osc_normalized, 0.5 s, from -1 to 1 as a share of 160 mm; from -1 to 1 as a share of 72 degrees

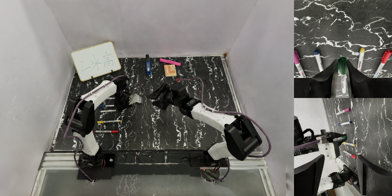R 293 -4 162, 55 68 -48, -20 -45 -87, 60. L 285 181 61, -6 -19 -98, -100 -6 7, 13. Camera -170 0 954, 51 3 -86, 0 -100 -3

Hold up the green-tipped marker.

[-0.005, -0.001, -0.007, 0.000, 0.003, 0.005, -0.36, -0.049, 0.062, -0.183, -0.001, 0.002, 0.002, 1.00]
